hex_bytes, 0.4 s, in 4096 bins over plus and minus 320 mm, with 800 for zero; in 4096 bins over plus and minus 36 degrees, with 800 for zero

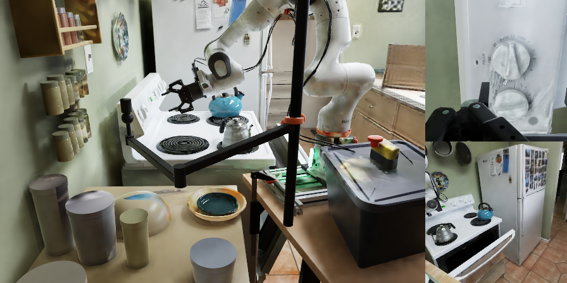R -198 343 1406, -93 36 0, 36 93 0, 70. Camera 559, 0 35 94, 100 0 0

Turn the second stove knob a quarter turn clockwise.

802802803800800800339
